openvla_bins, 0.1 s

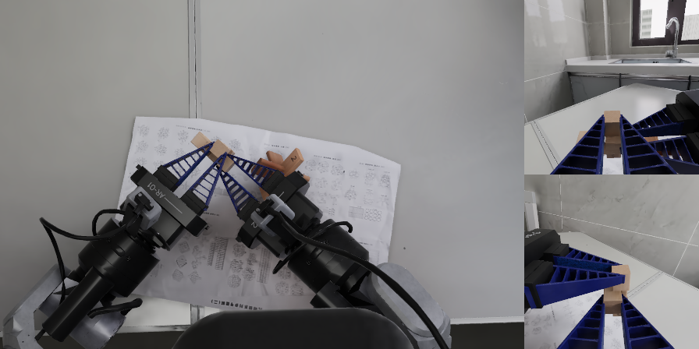R -50 -14 1031, -73 -65 22, 66 -75 -2, 19. L -63 -31 1006, 67 -74 4, 74 66 -12, 19. Camera 1129, 0 -20 -98

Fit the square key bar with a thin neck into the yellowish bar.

128 128 128 128 128 128 0 127 129 128 128 128 128 0
